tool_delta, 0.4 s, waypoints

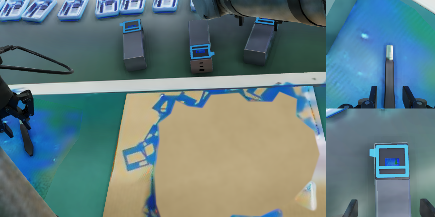R 157 611 747, 9 97 23, 92 0 -39, 82. L -428 628 498, -3 100 8, 90 -1 44, 38. Camera 673, -11 77 63, 99 14 0

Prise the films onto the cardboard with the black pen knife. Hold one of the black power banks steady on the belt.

R492507536500500500498 L504501530500500501498
